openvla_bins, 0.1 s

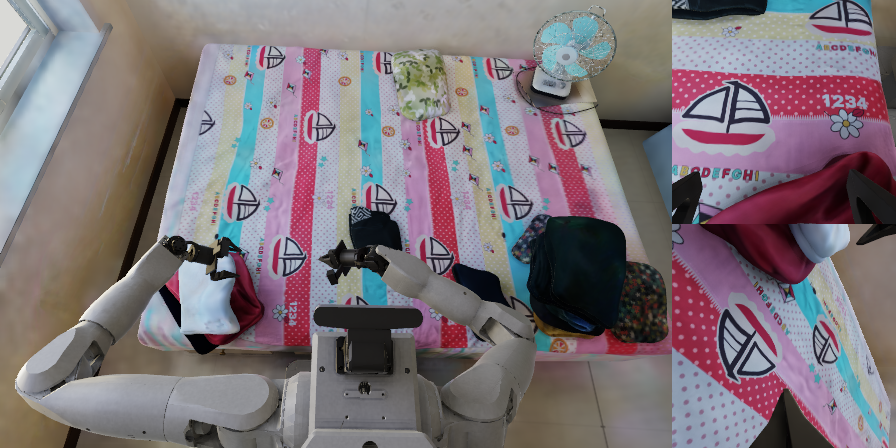R -47 117 1262, -83 7 55, -38 -80 -47, 0. L -331 130 1248, 75 28 60, 3 89 -45, 89. Camera 1391, 1 -43 -90

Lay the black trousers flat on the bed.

142 123 129 116 132 131 0 149 123 133 128 126 128 255
